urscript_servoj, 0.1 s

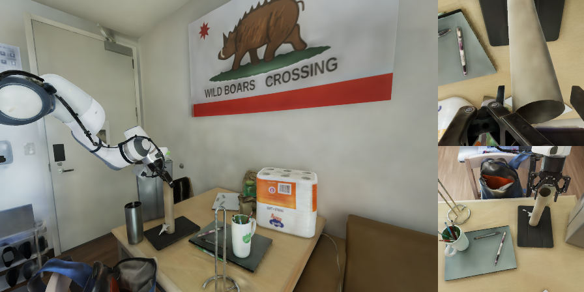R joints 2 27 15 -101 -39 149 53, 735 178 267, 48 -9 -87, 20 98 1, 75. Camera 230 -623 568, 74 66 -11, 66 -75 -2
servoj([0.0296, 0.4629, 0.2680, -1.7682, -0.6748, 2.5954, 0.9246])
rq_move(39)

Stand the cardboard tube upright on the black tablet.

servoj([0.0252, 0.4466, 0.2690, -1.7805, -0.6734, 2.5916, 0.9166])
rq_move(38)
